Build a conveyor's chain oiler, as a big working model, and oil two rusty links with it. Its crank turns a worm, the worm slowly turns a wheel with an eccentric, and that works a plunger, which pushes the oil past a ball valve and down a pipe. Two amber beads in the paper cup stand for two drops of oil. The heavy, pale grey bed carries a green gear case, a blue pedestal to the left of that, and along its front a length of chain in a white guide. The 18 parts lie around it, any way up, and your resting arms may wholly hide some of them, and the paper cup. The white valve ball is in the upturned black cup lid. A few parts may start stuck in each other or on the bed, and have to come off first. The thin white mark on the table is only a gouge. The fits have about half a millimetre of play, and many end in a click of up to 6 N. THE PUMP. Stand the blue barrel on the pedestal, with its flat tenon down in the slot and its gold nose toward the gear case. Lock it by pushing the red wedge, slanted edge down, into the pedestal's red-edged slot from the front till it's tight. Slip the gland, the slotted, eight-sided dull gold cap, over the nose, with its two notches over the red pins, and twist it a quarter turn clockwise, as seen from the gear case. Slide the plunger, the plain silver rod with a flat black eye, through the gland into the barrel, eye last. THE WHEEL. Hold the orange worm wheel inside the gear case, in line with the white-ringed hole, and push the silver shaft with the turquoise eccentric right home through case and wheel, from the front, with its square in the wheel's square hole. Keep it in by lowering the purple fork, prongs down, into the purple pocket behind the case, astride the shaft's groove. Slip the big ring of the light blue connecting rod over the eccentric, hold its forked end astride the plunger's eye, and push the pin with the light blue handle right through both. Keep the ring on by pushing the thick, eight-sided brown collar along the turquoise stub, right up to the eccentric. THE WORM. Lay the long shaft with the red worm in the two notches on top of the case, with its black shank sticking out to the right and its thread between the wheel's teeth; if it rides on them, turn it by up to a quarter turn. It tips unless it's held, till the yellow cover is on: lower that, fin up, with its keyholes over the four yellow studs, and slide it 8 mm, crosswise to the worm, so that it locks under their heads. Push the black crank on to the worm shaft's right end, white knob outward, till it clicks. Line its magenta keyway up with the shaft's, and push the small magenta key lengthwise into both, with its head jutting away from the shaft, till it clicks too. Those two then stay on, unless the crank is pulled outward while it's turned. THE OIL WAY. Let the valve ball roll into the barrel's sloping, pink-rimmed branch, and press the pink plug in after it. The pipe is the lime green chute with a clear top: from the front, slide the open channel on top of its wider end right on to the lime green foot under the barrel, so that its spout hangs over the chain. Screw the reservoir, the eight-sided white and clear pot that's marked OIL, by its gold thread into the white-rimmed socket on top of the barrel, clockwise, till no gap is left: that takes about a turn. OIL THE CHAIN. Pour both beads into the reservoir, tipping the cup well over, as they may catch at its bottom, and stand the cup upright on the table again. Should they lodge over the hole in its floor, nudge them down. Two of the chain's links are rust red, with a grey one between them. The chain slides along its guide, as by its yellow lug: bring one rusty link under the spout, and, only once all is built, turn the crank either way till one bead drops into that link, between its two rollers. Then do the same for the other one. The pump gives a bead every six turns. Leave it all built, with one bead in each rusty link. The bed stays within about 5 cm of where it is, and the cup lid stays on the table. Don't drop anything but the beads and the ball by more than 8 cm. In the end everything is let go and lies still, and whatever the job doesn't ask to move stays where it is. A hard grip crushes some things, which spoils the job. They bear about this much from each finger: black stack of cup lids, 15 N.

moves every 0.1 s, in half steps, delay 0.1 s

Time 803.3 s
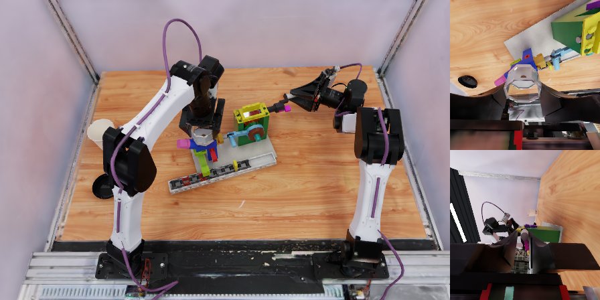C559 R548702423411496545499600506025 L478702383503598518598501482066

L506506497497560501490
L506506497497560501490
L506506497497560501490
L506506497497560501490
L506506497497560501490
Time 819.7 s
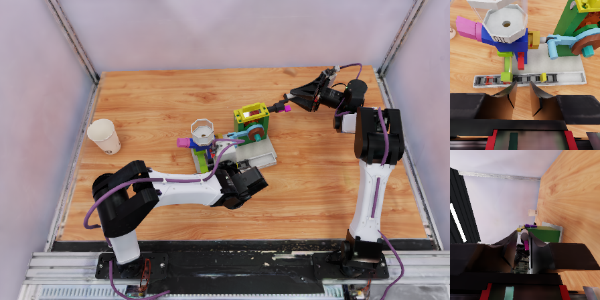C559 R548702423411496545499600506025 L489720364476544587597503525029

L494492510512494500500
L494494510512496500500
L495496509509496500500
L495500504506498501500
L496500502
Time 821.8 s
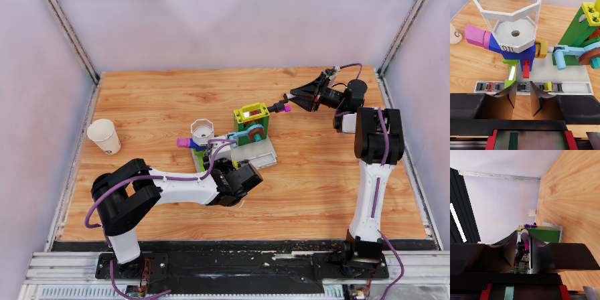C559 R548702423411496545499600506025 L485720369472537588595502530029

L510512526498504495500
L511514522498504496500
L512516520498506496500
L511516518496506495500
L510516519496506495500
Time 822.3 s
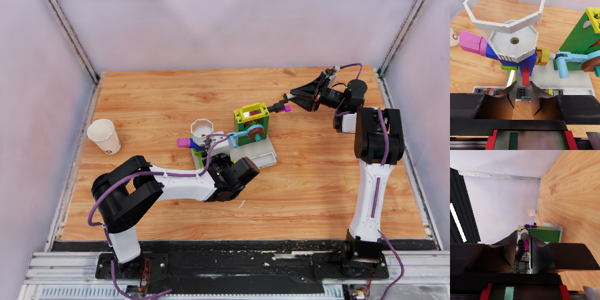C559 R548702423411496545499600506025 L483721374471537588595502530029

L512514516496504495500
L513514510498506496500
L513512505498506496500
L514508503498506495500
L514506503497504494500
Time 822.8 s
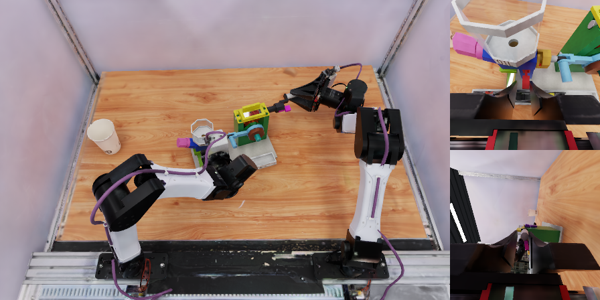C559 R548702423411496545499600506025 L483722375471537588595503530029

L514506503497504494500
L512506502498504496500
L511504501
L508502502
L504500500
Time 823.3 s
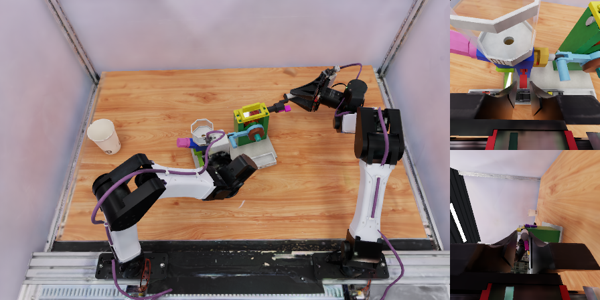C559 R548702423411496545499600506025 L484723376474538588596501528029

hold
hold
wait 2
L499496502501500498488
L499494502501498498488
L499494502501498498474
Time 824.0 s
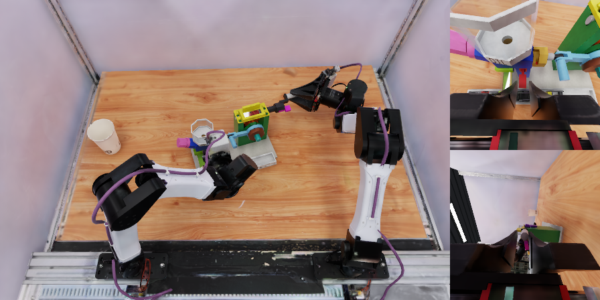C559 R548702423411496545499600506025 L485723376474539589596501528022

L499494502500500500482
L499494502500500500486
L499494502501500498486
L499494502501500498486
L499494502
L499496502
L499496502
L499496502
L499496502
L499496502
L499496502
L499496502
L500496500
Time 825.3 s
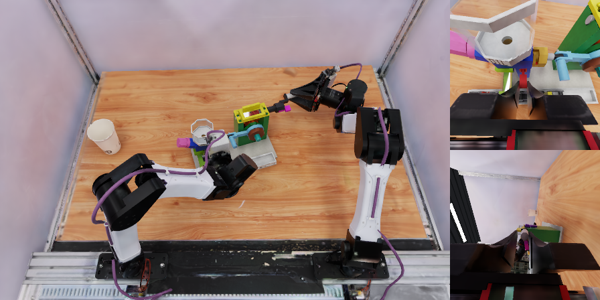C559 R548702423411496545499600506025 L484723376474539588596502527015

hold
hold
hold
hold
L501496507500496500490
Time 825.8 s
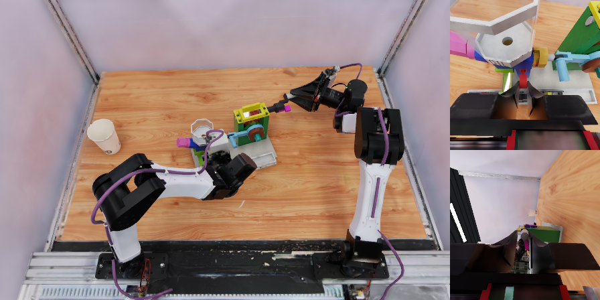C559 R548702423411496545499600506025 L484723376475539588596501527015

L499494513496496500490
L497490517498494499490
L494486519502492501490
L493484521504490500490
L490480522507488499490
L488478525509488500490
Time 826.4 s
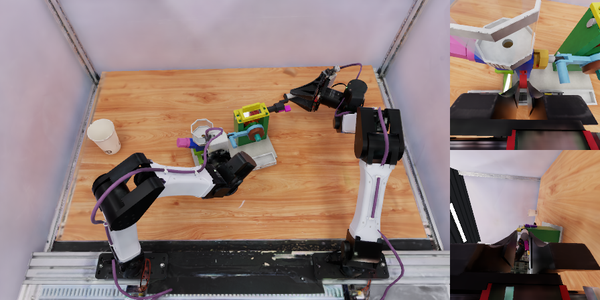C559 R548702423411496545499600506025 L484723377474540588596500528015

L484474528512486500490
L481470530513484501490
L480468532513482501490
L479466534515482502490
L477464533515480502490
L477464533515482502490
L477466533515482502490
L485472526512486502490
L490476522511488501490
L495480518508490502490
L497484514506492501490
L499486511503494502490
L503490506502496504490
L505494503501498503490
L507496499498500503490
L506496501
L506496501
L506496501
L506496501
L506496501
L505496503
L502496504
L502496504
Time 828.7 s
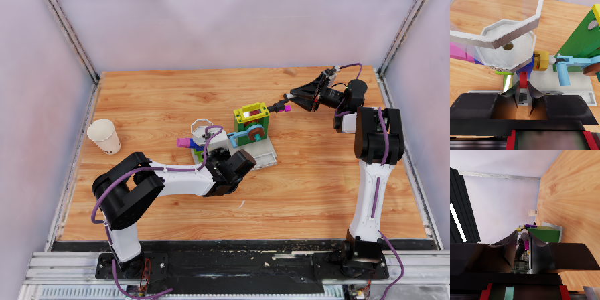C559 R548702423411496545499600506025 L484723377474542587596501529015

L502496504
L502496504
L502496504
L502496504
L502496504
L503498502
L504500500502500501490
L504500500502500501514
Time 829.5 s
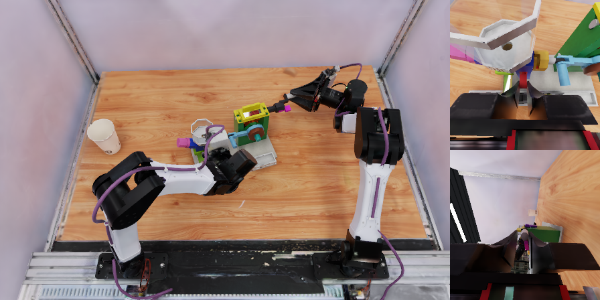C559 R548702423411496545499600506025 L484723377473542587596502529015

L504500500500500500512
L504500500500502500511
L501510494
L495520488494504503500
L495518488495504502500
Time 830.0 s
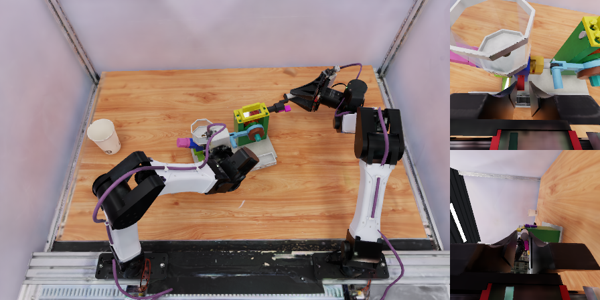C559 R548702423411496545499600506025 L485721379472539588595500530026

L495518488495504502500
L495518488494504503500
L496516491494502503500
L497512494
L496510495
L496510495
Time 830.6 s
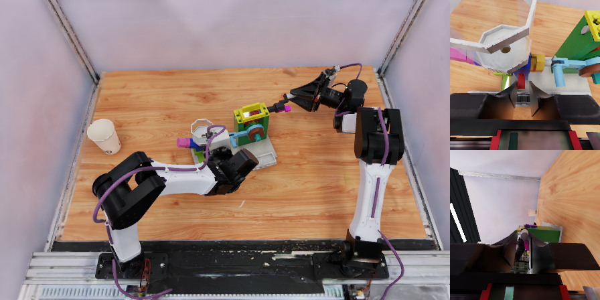C559 R548702423411496545499600506025 L485722378473540588596501529026

L496508495
L495506497
L497504498
hold
hold
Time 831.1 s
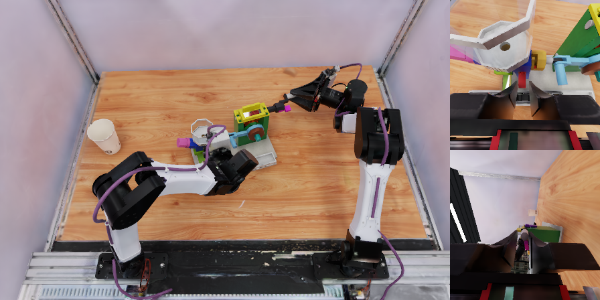C559 R548702423411496545499600506025 L485723377473541587596503528026

hold
L503496495
L507492488
L510488483
L511484481
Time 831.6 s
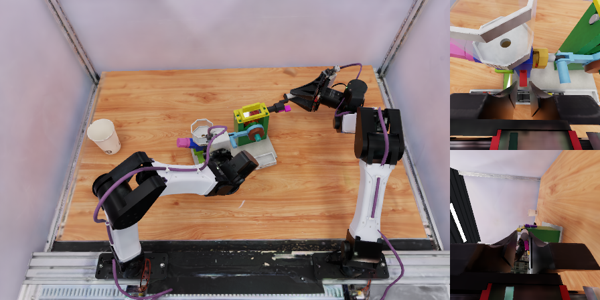C559 R548702423411496545499600506025 L484724376473542586596504528026

L515474474
L518464469506498497500
L521452463507498495500
L522442464510496494500
L521420459514490480500
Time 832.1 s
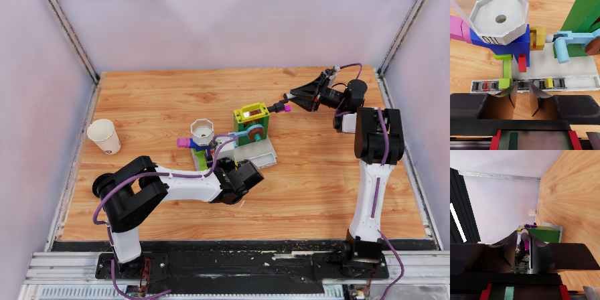C559 R548702423411496545499600506025 L487725368474545585597508525026

L519400454516484468500
L509390468519478454500
L496388486520474445500
L483396506521472443500
L481404512519474442500
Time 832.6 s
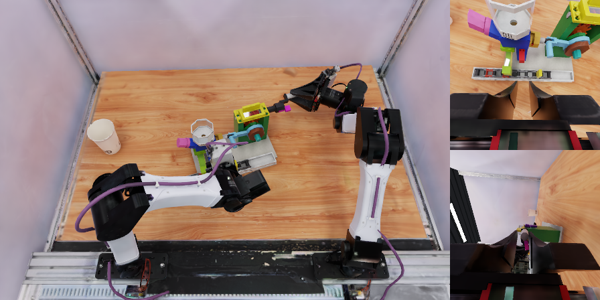C559 R548702423411496545499600506025 L490714360477546586594489531026

L481412517519478442500
L478420522517478441500
L475428520517480441500
L478432522516482440500
L480434523518482439540
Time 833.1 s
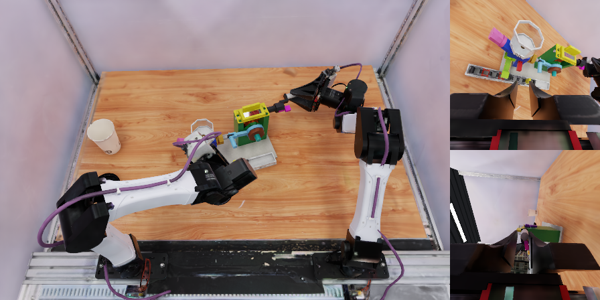C559 R548702423411496545499600506025 L486700362481545587581457540026

L480430523518484439540
L475426525521484438540
L469422526523486439522
L448416535527484444518
L431414541530484448508
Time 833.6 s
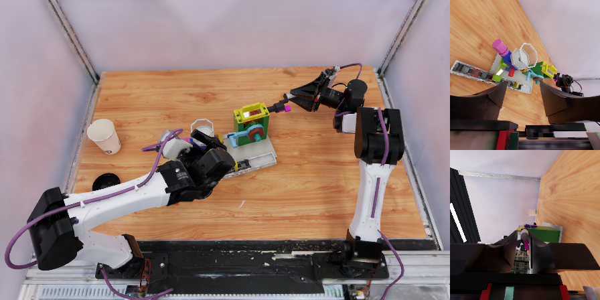C559 R548702423411496545499600506025 L480690365486542590559431542081

L420430544528486470500
L419448542525490493500
L429464536519496511500
L433482533511498529500
L430490530505498540500
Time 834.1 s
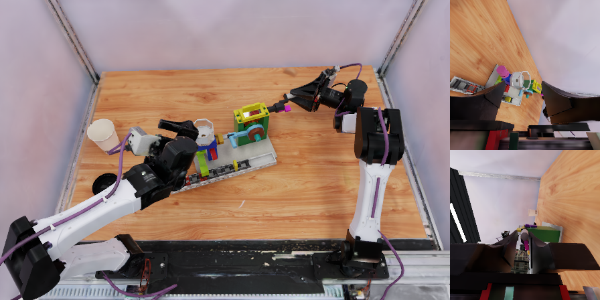C559 R548702423411496545499600506025 L463683372479533592547420539085

L432496526501498547500
L432502523497500551500
L435506518491500552500
L436506516489500551500
L439506514487500552500
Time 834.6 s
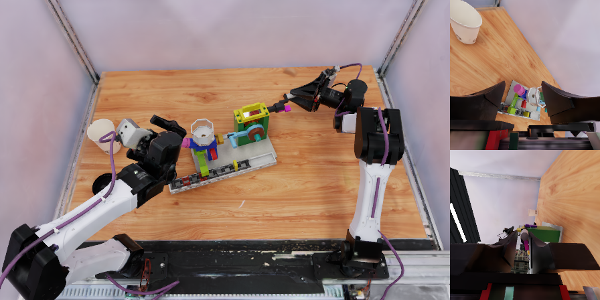C559 R548702423411496545499600506025 L450687376467530590566439544085

L439512511484500553500
L439516511481500554500
L439518511479500553500
L437520510478500552500
L437520510477502549500
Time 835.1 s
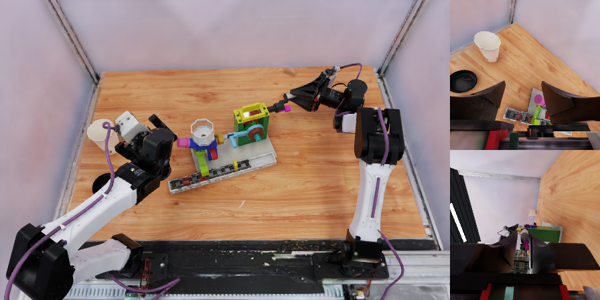C559 R548702423411496545499600506025 L438692377457530585580469552085

L432522510475502548500
L431524512473504547500
L428528514471506543500
L427532516470510541500
L447520516479510529500
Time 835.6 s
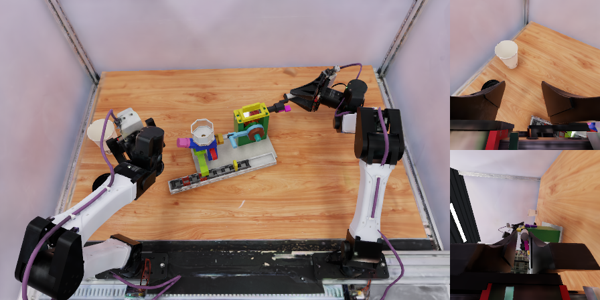C559 R548702423411496545499600506025 L424700377446534578583504556085

L450522520484514523500
L451524525487518518500
L439534527487520515500
L433538529492522509500
L445534536502528501500
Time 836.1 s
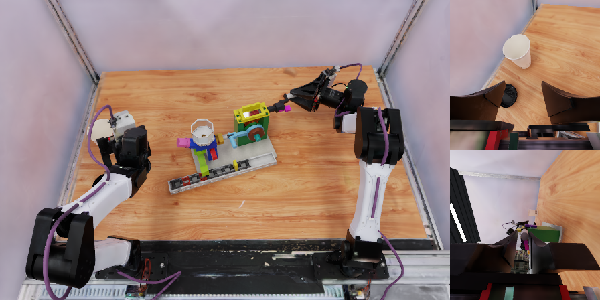C559 R548702422411496545499600506025 L411710378444540573583525550085

L458524538509530496500
L469510542515530494500
L480498544521530491500
L485490540526530490500
L488486534529528489500
